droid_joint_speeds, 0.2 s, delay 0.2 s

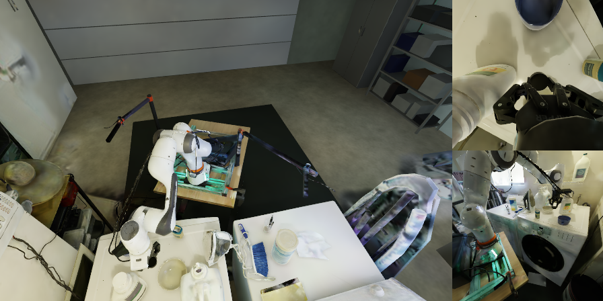R joints 1 25 0 -91 0 118 -68, 683 14 92, 0 -2 -100, -93 38 -1, 49. Camera 948 446 1206, -69 -16 -71, -22 97 0

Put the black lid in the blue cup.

[-0.27, -0.10, -0.11, -0.16, 0.05, 0.04, -0.41, 0.90]
